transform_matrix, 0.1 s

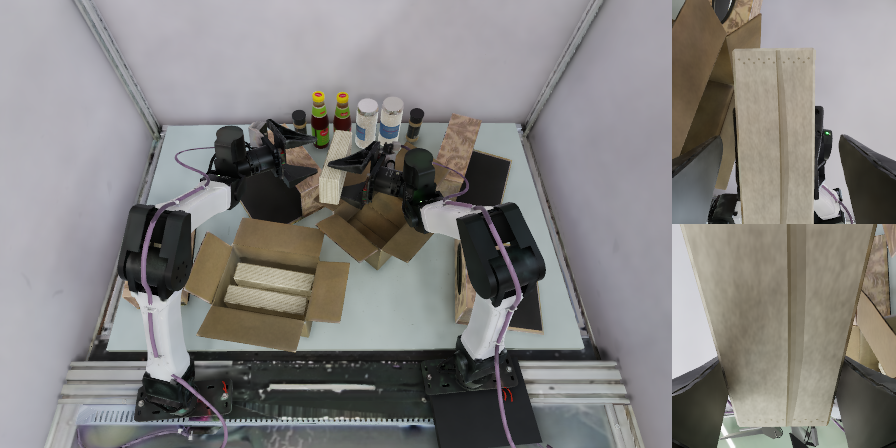R 403 -51 226, 46 89 -7, -23 5 -97, 70. L 481 -1 215, 41 -90 -15, 23 -5 97, 84. Camera -139 -14 951, 50 -3 -86, -8 -100 -1
right matrix: 0.857 -0.233 0.459 0.403 -0.462 0.046 0.886 -0.051 -0.228 -0.971 -0.068 0.226; gripper: 0.070
left matrix: 0.885 0.228 0.405 0.481 0.427 -0.054 -0.903 -0.001 -0.184 0.972 -0.146 0.215; gripper: 0.084

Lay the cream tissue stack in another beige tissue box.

right matrix: 0.857 -0.236 0.459 0.403 -0.462 0.047 0.886 -0.050 -0.230 -0.971 -0.068 0.226; gripper: 0.063
left matrix: 0.886 0.228 0.404 0.475 0.426 -0.054 -0.903 -0.008 -0.184 0.972 -0.145 0.212; gripper: 0.085
